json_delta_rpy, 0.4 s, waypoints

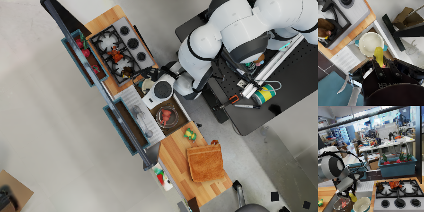R 567 -64 43, 2 -4 -100, -80 60 -4, 29. Camera 627 10 1473, -2 -1 -100, -84 55 1

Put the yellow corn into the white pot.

{"arm": {"position": {"x": 6.6, "y": -44.3, "z": -35.1}, "rotation": {"roll": 2.5, "pitch": 1.4, "yaw": -3.5}, "grip": 0.00}}
